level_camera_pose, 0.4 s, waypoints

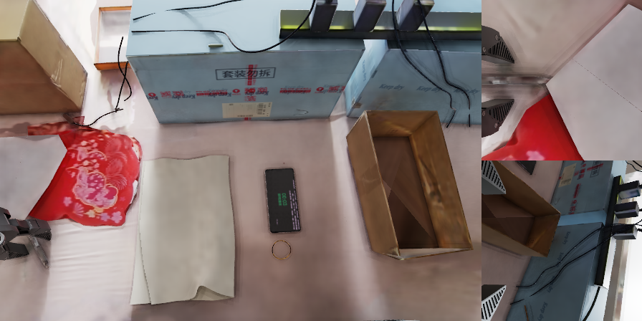R 480 486 134, -35 58 74, 91 1 42, 108. L -468 752 93, 0 100 0, 80 0 60, 49. Camera 762, 0 93 36, 100 0 0
R620621283465558574591501542108 L383688273500600500580500560049

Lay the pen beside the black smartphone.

L383687273500600500580500560023
